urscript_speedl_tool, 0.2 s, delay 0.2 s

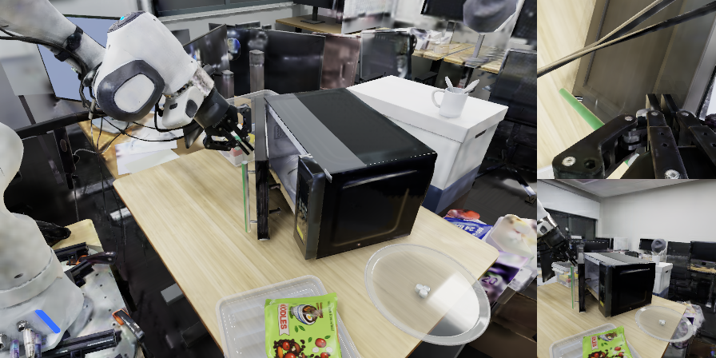R -50 382 656, 53 82 21, 76 -57 32, 9. Camera 624, 0 58 81, 100 0 0

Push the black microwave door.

speedl(in_tool([-0.014, 0.032, 0.031, 0.00, -0.01, -0.01]), a=5)
rq_move(231)
